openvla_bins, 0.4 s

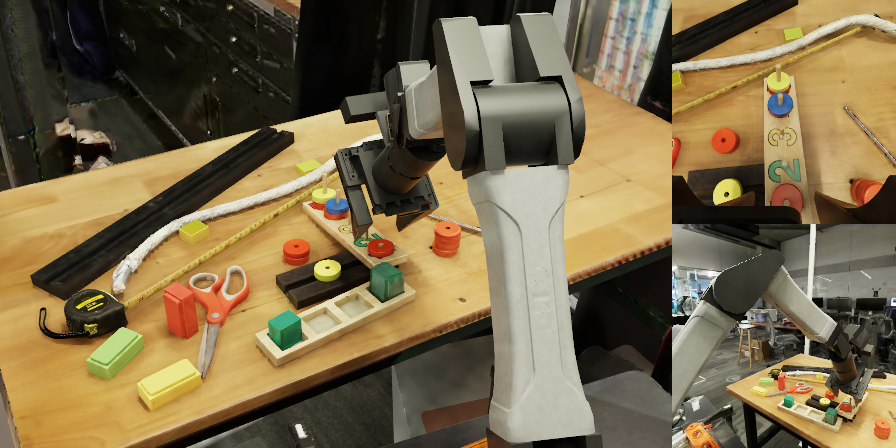R 58 7 1057, -30 33 90, 91 -19 37, 63. Camera 669, 0 -83 -57

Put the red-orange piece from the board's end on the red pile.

129 129 131 130 124 126 215
